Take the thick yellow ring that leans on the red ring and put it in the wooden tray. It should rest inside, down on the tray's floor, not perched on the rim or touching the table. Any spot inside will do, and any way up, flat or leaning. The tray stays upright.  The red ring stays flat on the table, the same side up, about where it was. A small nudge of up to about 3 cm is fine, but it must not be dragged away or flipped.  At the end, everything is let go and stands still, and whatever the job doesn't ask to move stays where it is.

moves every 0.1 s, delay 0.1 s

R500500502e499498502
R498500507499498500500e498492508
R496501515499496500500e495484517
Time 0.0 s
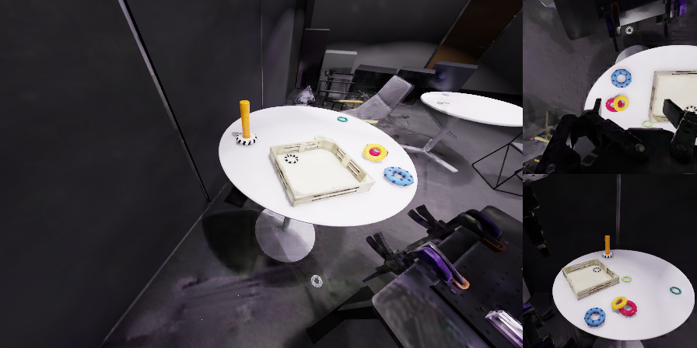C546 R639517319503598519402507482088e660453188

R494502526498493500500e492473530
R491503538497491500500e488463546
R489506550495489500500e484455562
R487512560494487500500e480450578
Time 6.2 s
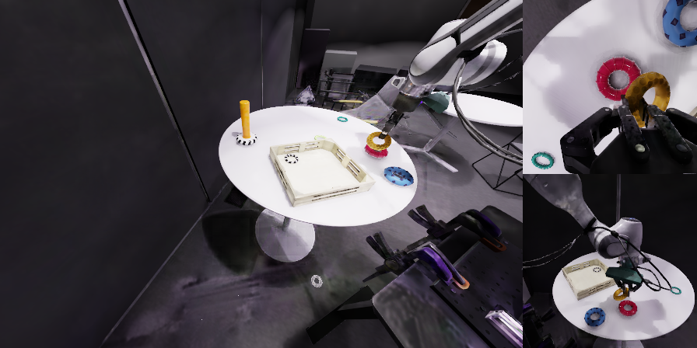C546 R630586392499600502431501428020e639451295

R497485483497501498490
R500493484497501498490
R502496485497502498490
R503496486497502498490
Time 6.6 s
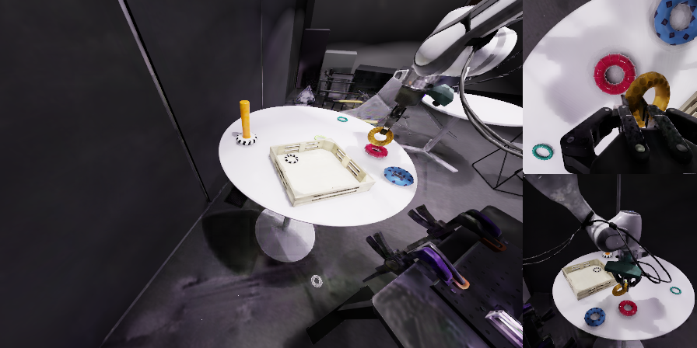C546 R628580391498600502432500427020e638448292

R503495487498502498490
R503494489498502498490
R502494492
R502496495
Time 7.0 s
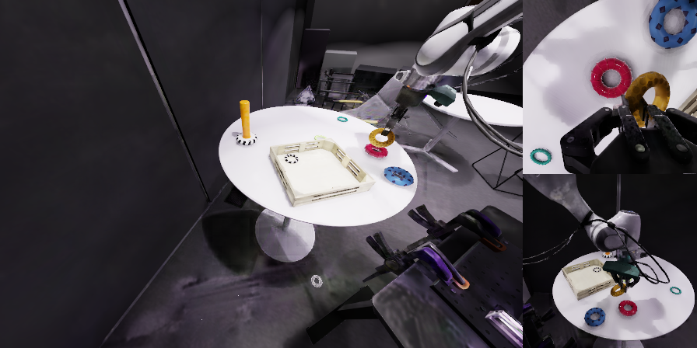C546 R628580389499600500431499428020e639448292

R502498498
hold
R501502501
R501502502
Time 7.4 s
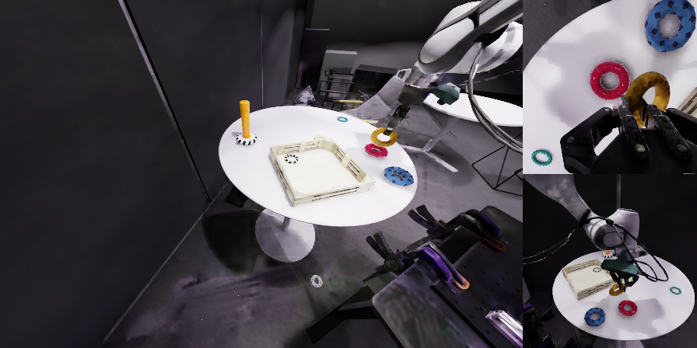C546 R629579387500600500430500429019e638446290

R500502503
R500502503
R499502503
R499502503
R499502503
R500502503
R490500498
R479499494
R467498488499500501490
R460497483497500503490
R457497479496500504490
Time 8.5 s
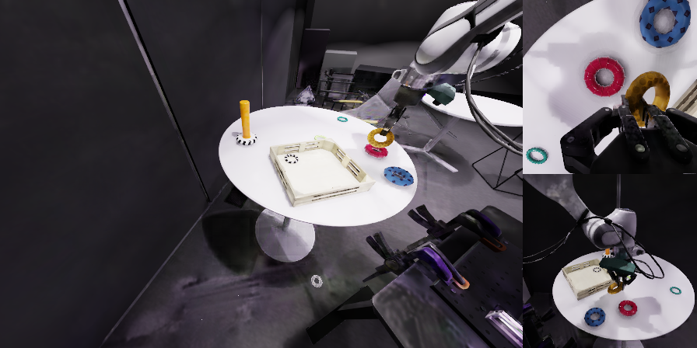C546 R623579386500600499430499428019e637446290

R457495477496500504490
R456494476495501505490
R455493475495502506490
R454493474495502507490
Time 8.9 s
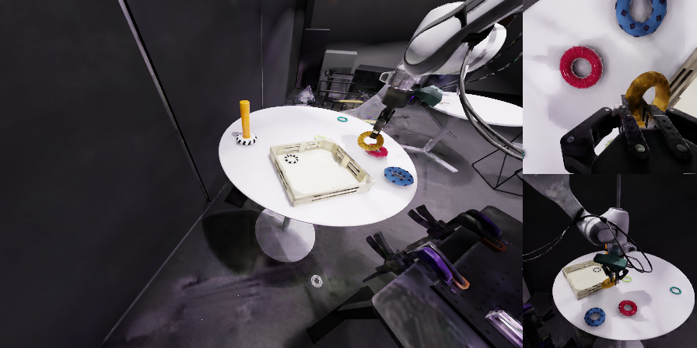C546 R611580381498600495431496427019e634446289

R454493475495502507490
R455494475495502506490
R455495475495502506490
R455496475495502506490
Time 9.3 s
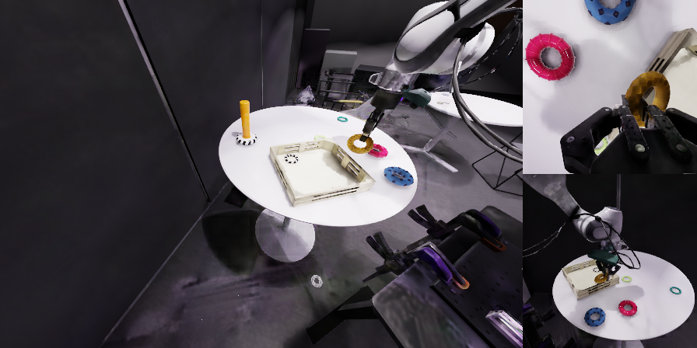C546 R599579376495600492432490428019e632446288

R454497476494502506490
R455498476494502506490
R454500477494502506490
R454503479494501506490
